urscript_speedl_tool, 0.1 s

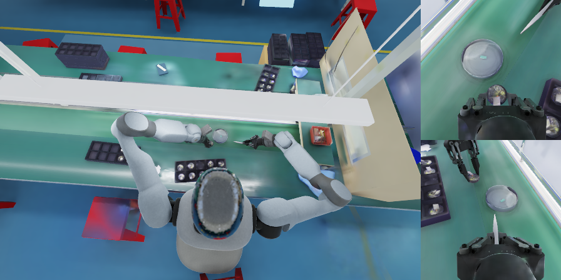R 235 1153 500, -61 75 25, 32 -6 94, 9. L 8 1174 505, 33 93 19, 48 1 -88, 41. Camera 1237, 1 91 41, 100 -1 0

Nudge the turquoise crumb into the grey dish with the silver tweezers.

speedl(in_tool([-0.098, -0.070, -0.077, -0.20, 0.28, 0.17]), a=5) # right
rq_move(255) # right
speedl(in_tool([-0.080, 0.046, -0.031, 0.14, -0.01, -0.25]), a=5) # left
rq_move(186) # left
